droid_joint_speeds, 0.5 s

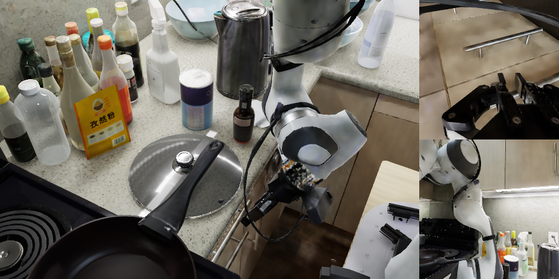R joints -7 34 -10 -148 125 138 -133, 365 -52 -103, 46 35 -82, -1 92 39, 22. Camera 166 477 669, 37 -64 -68, -86 -50 0

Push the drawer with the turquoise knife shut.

[0.07, -0.69, 0.04, -0.34, -1.27, 0.50, 1.25, 0.75]
